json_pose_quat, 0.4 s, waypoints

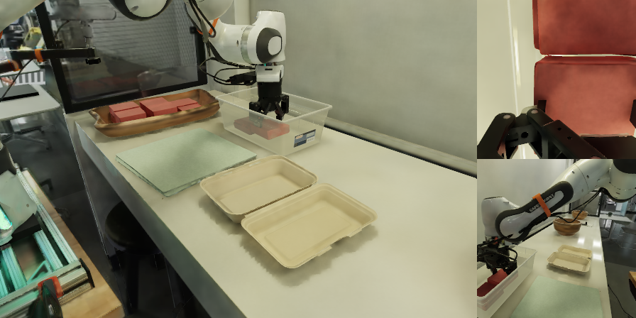R 731 -16 24, -1 1 -100, 99 -10 -1, 78. Camera 25 -689 409, 58 68 -45, 75 -66 -5
{"arm": {"position": [0.731, -0.016, 0.024], "rotation": [0.008, -0.742, -0.671, 0.002], "gripper": 0.078}}

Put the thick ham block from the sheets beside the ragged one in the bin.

{"arm": {"position": [0.735, -0.016, 0.021], "rotation": [0.001, -0.743, -0.669, 0.001], "gripper": 0.038}}
